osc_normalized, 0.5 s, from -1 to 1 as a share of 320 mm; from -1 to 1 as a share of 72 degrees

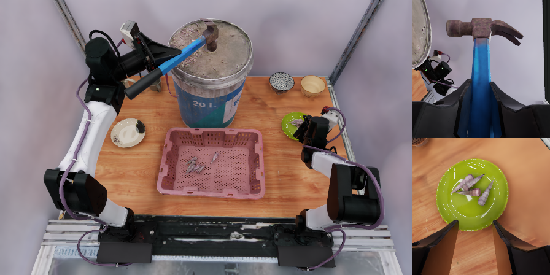R 378 -364 90, 82 -30 -48, -44 -88 -20, 46. L 370 103 490, 50 -86 11, -20 0 98, 25. Camera -175 5 968, 51 3 -86, 2 -100 -2

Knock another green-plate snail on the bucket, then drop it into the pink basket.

[-0.001, -0.002, 0.001, 0.000, -0.002, -0.004, -0.05, 0.000, 0.000, 0.000, 0.000, 0.000, 0.000, 1.00]
